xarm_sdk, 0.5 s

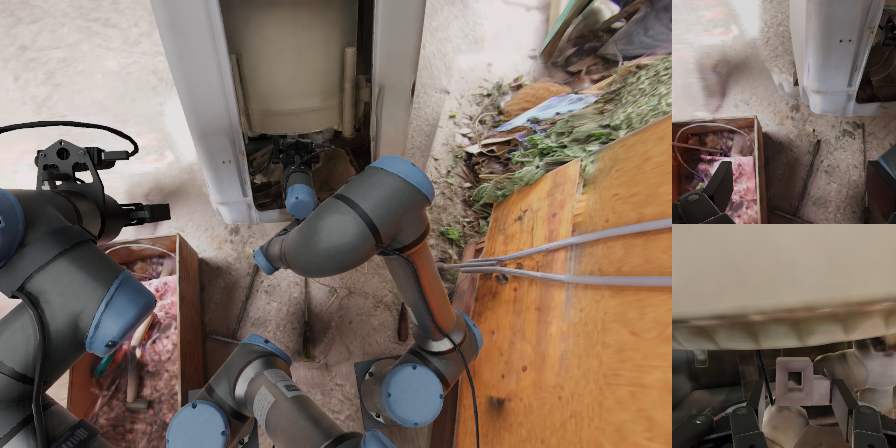R 724 -46 349, 90 -3 -44, -6 -100 -5, 48. L 374 258 672, 47 -4 -88, -4 -100 2, 88. Camera 74 -4 1242, 38 -13 -92, -16 -98 8
right.set_servo_cartesian([723.9, -46.0, 349.2, -173.2, -63.6, -9.4])
right.set_gripper_position(465)
left.set_servo_cartesian([374.5, 257.7, 671.8, 178.8, -28.2, -1.8])
left.set_gripper_position(850)

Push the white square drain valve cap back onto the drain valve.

right.set_servo_cartesian([718.0, -46.7, 353.7, -172.8, -63.7, -9.8])
right.set_gripper_position(466)
